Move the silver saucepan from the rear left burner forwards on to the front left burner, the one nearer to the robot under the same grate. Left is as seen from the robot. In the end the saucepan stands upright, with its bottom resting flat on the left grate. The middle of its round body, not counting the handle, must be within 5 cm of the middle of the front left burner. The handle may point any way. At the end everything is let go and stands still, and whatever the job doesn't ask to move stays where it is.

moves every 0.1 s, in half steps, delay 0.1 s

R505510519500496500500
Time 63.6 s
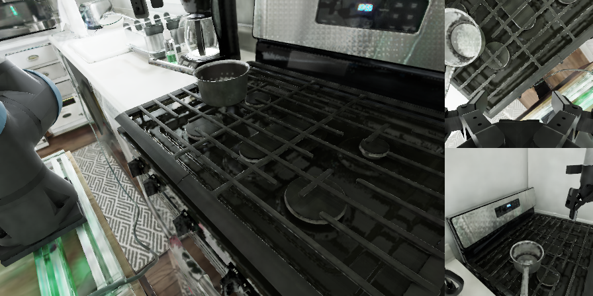C537 R466520368500600501493501400085

R510522537498492501500
R520546579496482499489
R527562604494476500489
R532574628491472498482
R532576628492472500492
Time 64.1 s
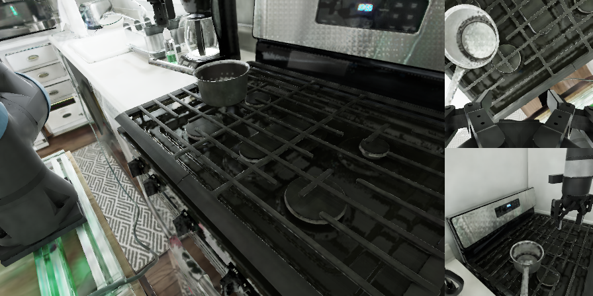C537 R472530386501600498506497400073

R532576630491472498484
R532576630492470500492
R532576630492470500484
R532576628492472500492
R528566613494476500486
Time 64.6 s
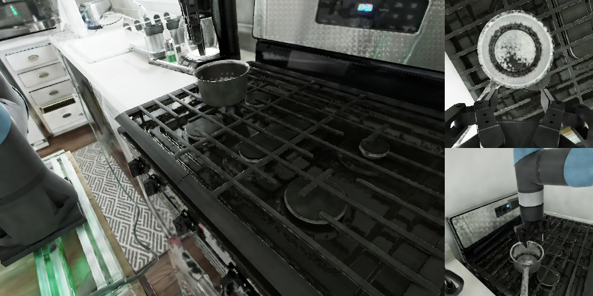C537 R479546415503600492529491405049

R524558599494478500495
R517540568496484499493
R511530547498488499500
R503514520
R500508508
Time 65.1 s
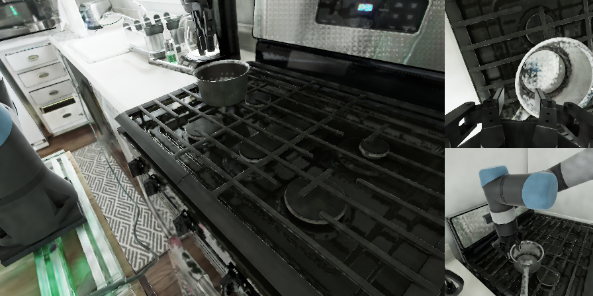C537 R483555430505599490540488409042

hold
R498504501
R498504501
R498504501
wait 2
R499516496
R498530494
R502558491
R503574489
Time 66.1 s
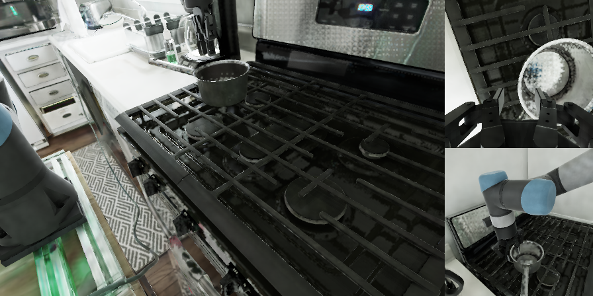C537 R483560430505599490540488409042

R503576487
R503564487
R502542491
R502530493
R501514496498502501460
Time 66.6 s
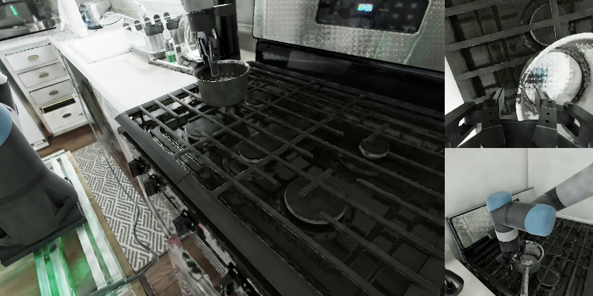C537 R484572428505599490540488409042

R501508496498502501460
R499502498500500500460
R499502498501500502475
R499502498501500502490
hold
